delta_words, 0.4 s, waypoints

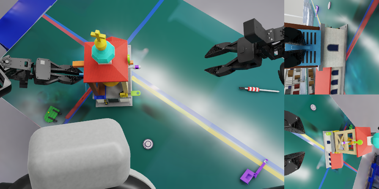R 211 822 355, -71 70 5, 8 0 100, 42. L -228 966 366, 89 46 6, -8 2 100, 8. Camera 1114, 0 96 29, 100 0 0

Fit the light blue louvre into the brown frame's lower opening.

R tipaway 0 close 1 L right 11 up 1 tipaway 1 cw 2 tipright 2 close 8
